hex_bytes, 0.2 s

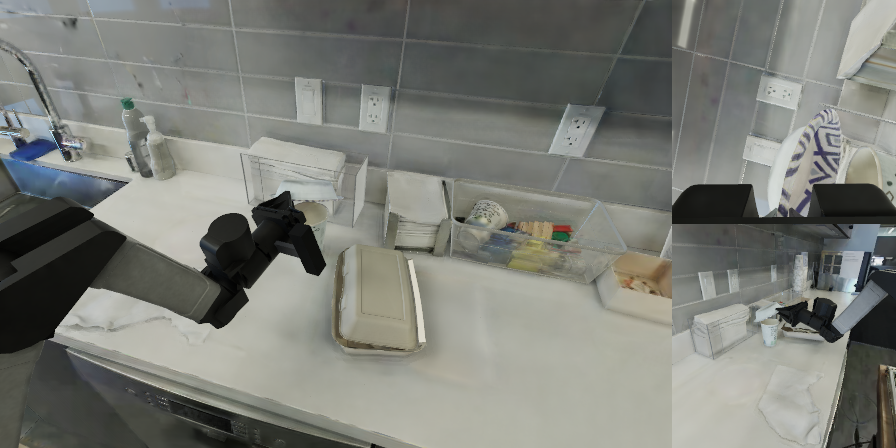R -91 381 568, 49 -18 86, 27 96 5, 8. Camera 564, 1 62 79, 100 -2 0

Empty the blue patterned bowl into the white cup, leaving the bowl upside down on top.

76D8B37E977390D8DFE9A
